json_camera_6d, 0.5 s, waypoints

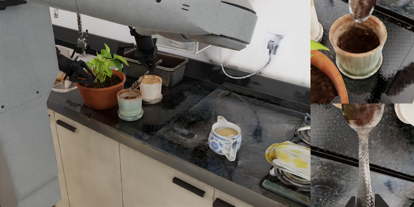R -15 -129 1165, 19 73 66, 14 -68 72, 16. L -241 -94 1229, 86 46 20, -5 48 -88, 33. Camera 660, 0 -88 -47
{"right": {"position": [-0.015, -0.129, 1.165], "rotation": [-0.972, 0.047, 0.229, 0.136, -0.684, 0.716], "gripper": 0.016}, "left": {"position": [-0.241, -0.094, 1.229], "rotation": [0.501, -0.746, -0.438, -0.052, 0.479, -0.876], "gripper": 0.033}}

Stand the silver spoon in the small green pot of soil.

{"right": {"position": [-0.039, -0.102, 1.192], "rotation": [-0.959, 0.126, 0.255, 0.108, -0.669, 0.735], "gripper": 0.000}, "left": {"position": [-0.241, -0.094, 1.230], "rotation": [0.501, -0.746, -0.438, -0.052, 0.479, -0.876], "gripper": 0.034}}
